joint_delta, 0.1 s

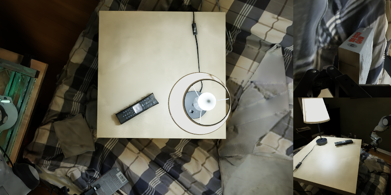R joints -33 70 -10 -93 85 112 -73, 530 -206 51, 53 69 -50, 30 40 87, 72. Camera 651 227 1895, -1 5 -100, 95 33 0

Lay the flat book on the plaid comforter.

R505471477456509523495499
